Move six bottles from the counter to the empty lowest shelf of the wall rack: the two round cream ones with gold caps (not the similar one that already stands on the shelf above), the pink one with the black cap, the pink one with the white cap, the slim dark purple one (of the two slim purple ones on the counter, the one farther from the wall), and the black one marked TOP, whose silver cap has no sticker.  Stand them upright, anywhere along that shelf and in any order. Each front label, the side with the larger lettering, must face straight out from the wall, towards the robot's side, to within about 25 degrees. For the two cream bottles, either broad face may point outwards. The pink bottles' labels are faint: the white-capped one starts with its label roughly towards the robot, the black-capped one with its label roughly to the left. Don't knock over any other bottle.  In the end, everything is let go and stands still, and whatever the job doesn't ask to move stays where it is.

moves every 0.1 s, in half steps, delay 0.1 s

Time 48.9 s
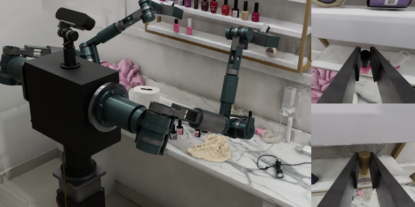C525 R625647717570529565568501426015e567697621 L530646803551541576583500444014e428672756 E500537

R504502504 L504500504e505504493
R504502504 L504500504e505504493
R504502504 L503500503
R504500504 L504502504
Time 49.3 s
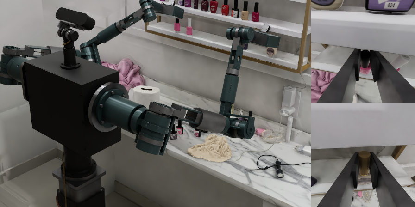C525 R626648718570529565568501426015e567697622 L531646803551541576583499444014e429672755 E500537

R503500506 L504502504
R503502503 L503504503
R503506503 L501506501
R503506503 L501504501
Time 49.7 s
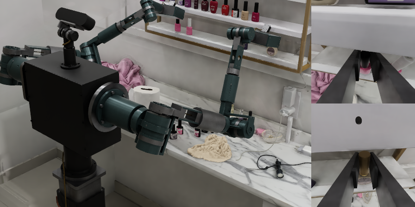C525 R627648719570528565568501426015e566696622 L532647804551541576583499444014e429672755 E500537

R501506501 L503506503
R503506503 L500506503
R503504503 L500504503
R500502500501500499515 L501502501500500500515
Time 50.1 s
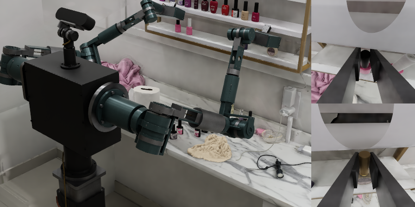C525 R627649720570528565568501426015e566697622 L532648804551541576583499444014e429672755 E500537

R500502500501500499515 L500500500500500500515
R500502500500500500506 L500500500500500500506
hold
hold
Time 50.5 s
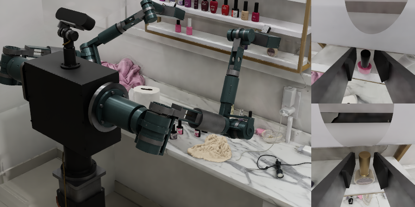C525 R627649720570527566568501427031e566698622 L533648804551541575583499444029e429672755 E500537

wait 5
R492500491 L492500491
R482500484 L485500481
R481500482 L487500477
R481500482 L487500477
R488500490 L491500487
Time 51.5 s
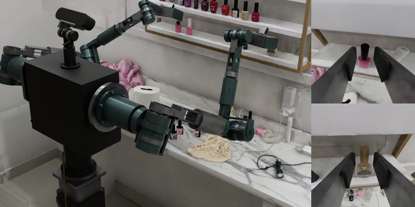C525 R623649717571527565568501427031e566699621 L530648800551541575583499444029e429674755 E500537

R488500490 L491502487
R481502485 L485504481
R480502483 L485504478
R481502485 L487504480
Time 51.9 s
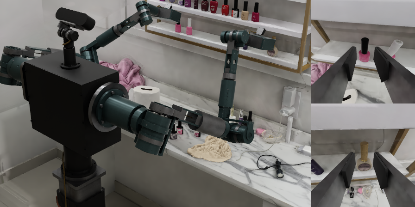C525 R620649714571527565568501426031e566701620 L527648797551541575583500444029e428677755 E500537

R481508491 L487510482500502500500
R482514495 L487516485
R480516496499502501500 L487518485500502500500
R482514498 L488516487
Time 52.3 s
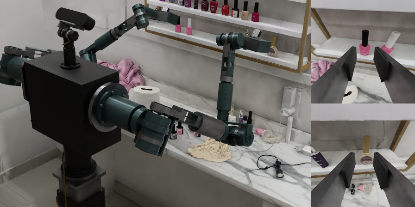C525 R616651712571528565568501426031e566703619 L524651793552541575582499443029e427680755 E500537

R483516502 L488518490501504499500
R483520505 L488522490
R483522505 L488524490
R483522505499502501500 L488522490501502501500
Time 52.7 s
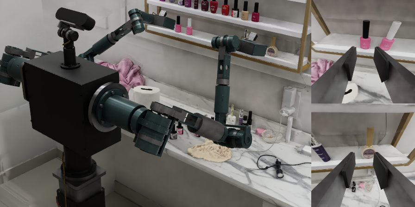C525 R612655712571528564567501426031e564706619 L522655790554540574581499442029e425686757 E500537

R490512504 L493514495
R487512504 L492516494501502499500
R483520505 L489520488
R481522506 L488524490500502500500
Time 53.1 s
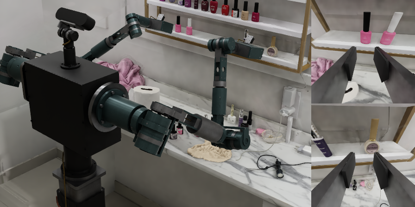C525 R609658713572529564566501425031e562708619 L520659788555539574580500440029e423690757 E500537

R483522505499502501500 L488522490
R490514504 L493514495
R488512505 L495514494500502500500
R486518505 L489518491501504499500
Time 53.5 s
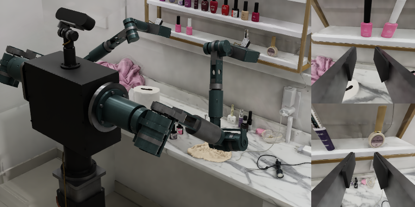C525 R606662714572530563566500424031e560710619 L518662787556539573580500440029e421694758 E500537

R483522505 L488522490
R483522505499502501500e499506496 L488524490
R490514504e504498496 L493514493
R490514504 L492514494500502500500
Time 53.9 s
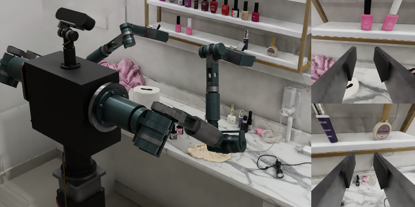C525 R602667715572531562565501424031e559713618 L515667784557538573579500438029e419699758 E500537

R484518504 L488518490501504499500
R481520506500502500500 L488524490
R481520506 L488524490500502500500
R487514504 L493514493
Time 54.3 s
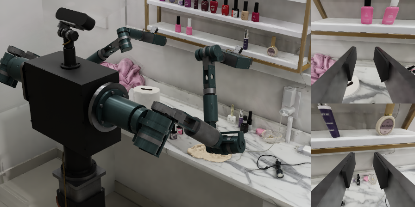C525 R600670716573530561564500423031e558714618 L513670782559537572578500437029e416702759 E500537

R490514504 L492514494
R486518505499502501500 L489518491501502499500
R483522505e499502499 L488522490
R481522506e502502496 L488524490500502500500e489534488
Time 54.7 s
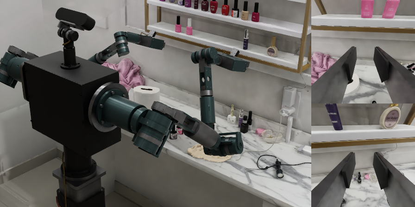C525 R597673716573531560563500423031e556716618 L511674780560537571577500436029e414706758 E500537

R490514504 L493514493e496528484
R490512504499502501504 L493516493500502500500
R484518504 L491520490
R481522506 L488524490501504501500
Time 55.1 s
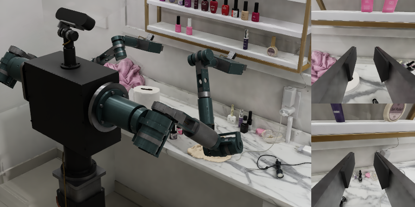C525 R594677717574532559562500422033e556717618 L509678779561536571576499435029e412711756 E500537

R481522506 L488522490
R489514502 L492514494e497530479
R490514504499502501500 L493514493501502499500e496534474
R486518505e500500500 L489522488
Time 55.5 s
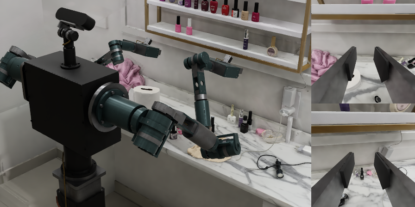C525 R591681718574532559562500422034e554719618 L507681777562536570575501434029e409716755 E500537

R481520506e500502497 L486526488
R481522506 L488524490500502500500
R490512504 L493514493e492526480
R489514502499502501500 L492514494500502500500e493530474
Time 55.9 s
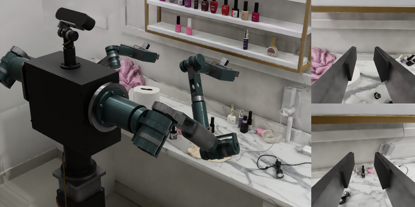C525 R588685719574532558562500421034e553720617 L504686775563535569574501433029e406721753 E500537

R484518504 L489520488
R481520506 L488524490500502500500
R481522506 L488522490501504499500
R490514504 L492514494e491526476
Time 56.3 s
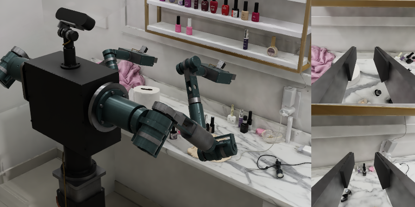C525 R585689720575533557561500421034e551721618 L502690772564534568573500431029e404727749 E500537

R490514504499502501500e503496500 L493516493e494530467
R484518504e501498501 L489522488
R483518505 L488524487500504500500
R481520506 L488524490
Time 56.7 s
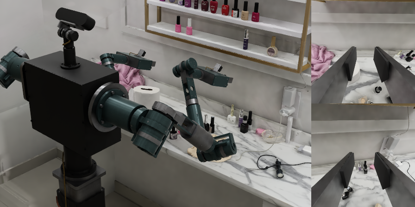C525 R582692721575534556560500420034e550722618 L500693770566534568572500430029e401732745 E500537

R487514504 L492516494e489524473
R490514504500502503500 L493514493e492528464
R486518505 L489520488500502500500
R481522506 L488524490501504499500
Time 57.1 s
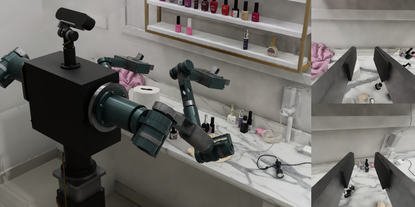C525 R579695722575534556559500420034e548723618 L498697769566533567571500430029e397737741 E500537

R483522505 L488524490
R489514502 L492516494e490520471
R487514504499502501500 L493514493e476506471
R486520505e491476487 L489522488500502500500
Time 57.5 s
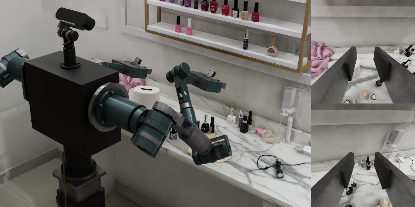C525 R576700722576535555559500419034e546724617 L496701767568532566570500428029e392740738 E500537

R483518505e489472483 L486522488500504500500
R480516505 L485520489
R489510502 L489512494
R489512502499502501500 L490512492501502501500
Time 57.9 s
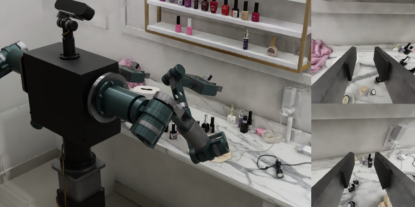C525 R572704724576535555558501419034e543721614 L494705765569532565569500427029e380736738 E500537

R484518504 L489518491
R481518506 L486522491500502500500e466468552
R481520506499502501500 L488522490
R489512502 L492508497
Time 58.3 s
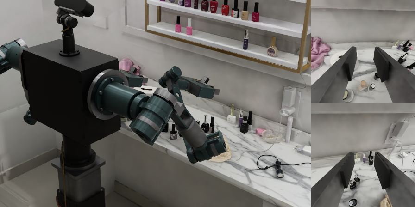C525 R569707724577536553557500418034e540720614 L492710762570531564568500426029e374732743 E500537

R490512504 L492512494501504501500e490454569
R486518505 L489516491e475464547
R483520505 L488514492503504500500
R480520505499502501500 L486522488
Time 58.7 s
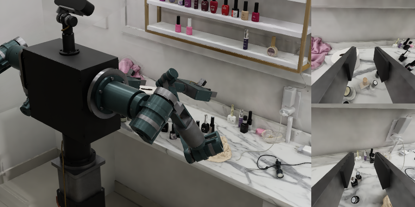C525 R567711725577536553557500418034e538720614 L490713761571530563566500425029e370726752 E500537

R489512502 L490514492
R487512504 L490514492501502499500
R486518505 L489518491
R483520505499502501500 L485522489
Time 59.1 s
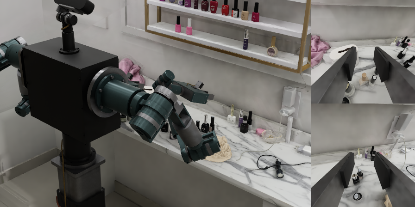C525 R564715726577537552556500417034e535720614 L488716759573529562565500424029e365727750 E500537

R483520505 L486522488500502500500
R487510504 L493514493
R489512502 L492514494500502500495
R486518505 L489518491500502500495
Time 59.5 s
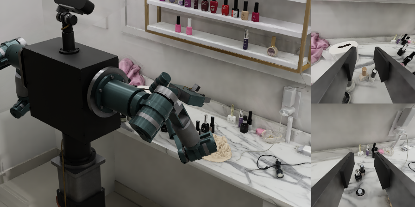C525 R561718727577538551555500416034e533721615 L486720757574529561564500423028e360729747 E500537

R483520505499502501500 L485522489
R483518505 L488520490500502500500
R488512505 L493514493
R490512504 L493512495
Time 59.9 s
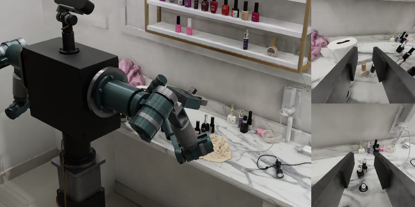C525 R557722728578538550554500416034e530721616 L483724755574529560563500422025e356730745 E500537

R490514504e505494506 L492514494501502499500
R490514504e507492507 L492516494e471522456
R493510504500502500500 L493516495e473530441
R493510504 L493516495
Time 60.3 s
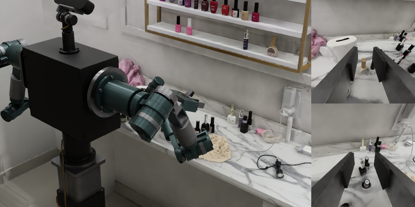C525 R555726728578539550554500416034e530721616 L482727753576528559562500421025e351732741 E500537

R493510504 L493512495500502500500
R494506503 L496506498e481518455
R499506501 L501506501e487524439
R503508503e514492503 L500510503
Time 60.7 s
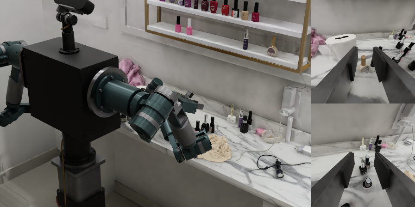C525 R554727729578539549553500415034e529721617 L481729753576527559561500421025e348736733 E500537

R504508502e515492505 L503508503
R504502504 L503506503e497514462
R503504503 L503504503e497516452
R503504503 L501506504
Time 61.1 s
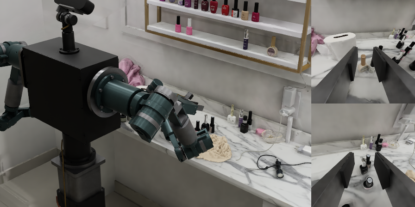C525 R554729730578539549554500416034e530720617 L482731753576528559561500421025e347738727 E500537

R503504503 L503504503
R501504501 L503504503e500508473
R501504501 L503504503e500510467
R503506503e513492505 L501506501
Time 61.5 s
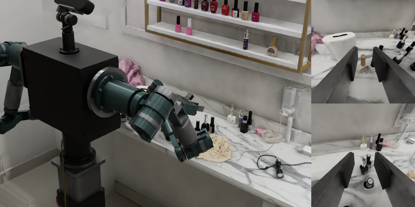C525 R555731730578539549554500416034e530720617 L483732754576528559561500421025e347739722 E500537

R503506503e513492505 L503504503
R504502502 L503504503
R503504503 L503504503e501506477
R503504503 L503502503e500506473
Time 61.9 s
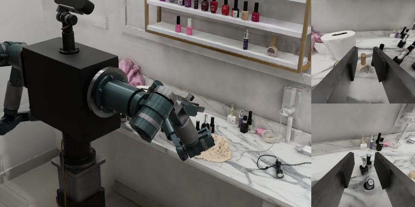C525 R555732731578539549553500415034e532719617 L484733754576528559561500421025e347740720 E500537

L500504503
hold
hold
hold
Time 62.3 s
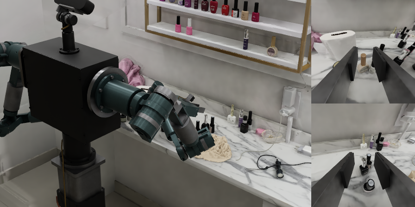C525 R556732731578539549553500416034e532719617 L484734754576528559561500421025e347741717 E500537

hold
R507508505 L504506504500500500505
R512516508499500501500 L508514509500500500505
R514518506 L508514512
R514516506 L511514512
R508508503 L507508507
